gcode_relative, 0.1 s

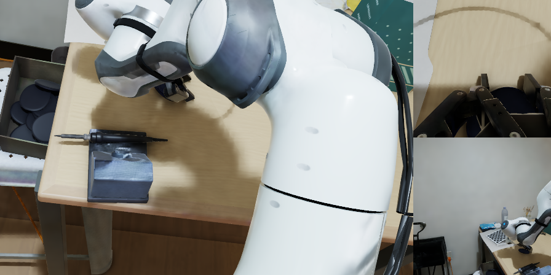R 605 -222 13, -13 -65 -75, -98 20 0, 45. Camera 39 193 867, 42 -40 -82, -34 -90 26

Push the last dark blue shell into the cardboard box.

G91 G1 X3.8 Y11.2 Z-1.7 A0.0 B0.0 C0.2 S45.0
